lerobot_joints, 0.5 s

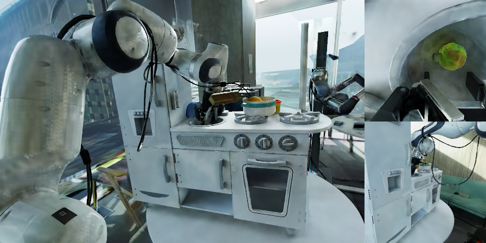R joints 10 19 -10 -90 23 117 -70, 699 78 -18, 14 29 -95, -87 49 2, 52. Camera -65 -359 220, 77 59 -24, 58 -81 -10
{"j1.pos": 9.8, "j2.pos": 19.1, "j3.pos": -9.9, "j4.pos": -90.2, "j5.pos": 22.9, "j6.pos": 117.1, "j7.pos": -70.5, "grip.pos": 60}

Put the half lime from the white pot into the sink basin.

{"j1.pos": 10.2, "j2.pos": 18.1, "j3.pos": -10.3, "j4.pos": -91.5, "j5.pos": 22.8, "j6.pos": 117.8, "j7.pos": -70.7, "grip.pos": 59}
